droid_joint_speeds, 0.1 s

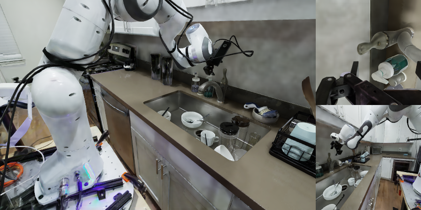R joints -2 34 3 -96 -34 178 -56, 840 50 263, 74 1 -67, -67 0 -74, 88. Camera -10 -498 513, 52 72 -47, 81 -59 -2

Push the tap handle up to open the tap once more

[0.00, -0.01, -0.01, -0.01, 0.00, 0.01, 0.00, 0.00]
